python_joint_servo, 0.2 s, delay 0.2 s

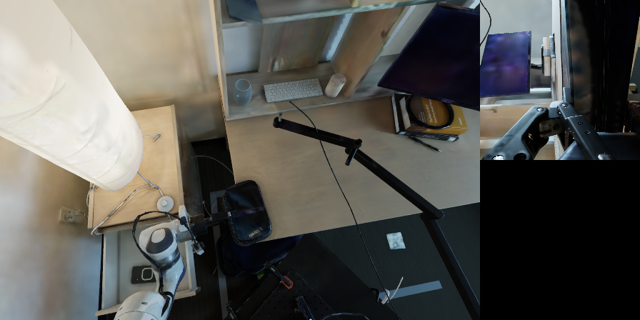R joints 49 75 -42 -99 -17 100 48, 437 -149 69, -47 -88 -7, 4 7 -100, 43. Camera 324 -60 981, 26 -27 -93, -71 -70 0
arm.servo_j([0.857, 1.317, -0.727, -1.731, -0.293, 1.742, 0.839])
arm.gripper.move(0.043)

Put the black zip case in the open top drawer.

arm.servo_j([0.869, 1.307, -0.739, -1.741, -0.305, 1.726, 0.830])
arm.gripper.move(0.003)
